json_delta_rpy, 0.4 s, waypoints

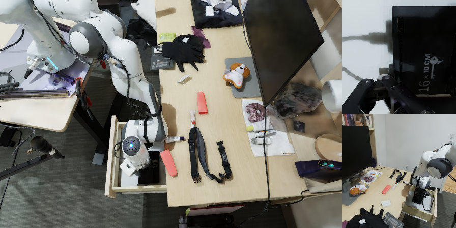R 470 -377 -198, 5 2 -100, 98 21 6, 67. Camera 638 -613 919, -8 44 -89, 98 18 0

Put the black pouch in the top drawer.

{"arm": {"position": {"x": -3.6, "y": 0.2, "z": 15.3}, "rotation": {"roll": 0.0, "pitch": 0.1, "yaw": 0.1}, "grip": 1.00}}
